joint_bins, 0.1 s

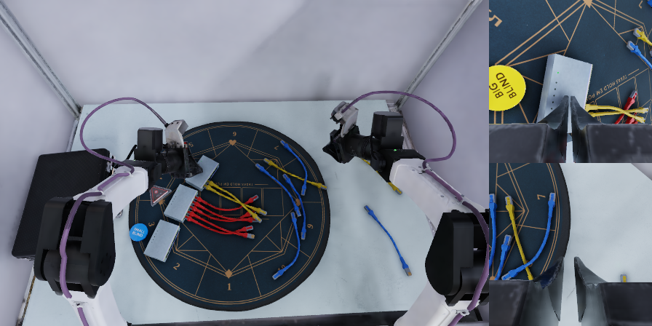R joints 2 115 80 -8 -33 -28, 510 -211 106, 61 56 -56, 69 -72 3, 12. L joints -6 119 74 -4 31 -11, 467 170 45, 52 -56 -64, -26 -82 51, 0. Camera 63 48 837, 47 -2 -88, 0 -100 2

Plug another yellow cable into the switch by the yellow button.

125 130 130 127 127 126 37 128 128 128 128 128 128 0
